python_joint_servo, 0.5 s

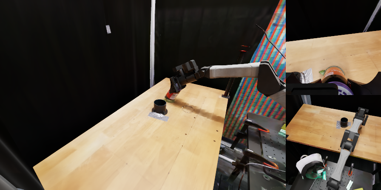R joints -4 148 133 -20 0 0, 667 -51 88, 81 -6 -58, -8 -100 -1, 66. Camera 358 652 474, 56 -66 -49, -77 -64 -1
arm.servo_j([-0.077, 2.585, 2.316, -0.353, 0.003, 0.008])
arm.gripper.move(0.066)

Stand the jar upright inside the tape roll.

arm.servo_j([-0.076, 2.589, 2.403, -0.565, 0.005, 0.007])
arm.gripper.move(0.027)
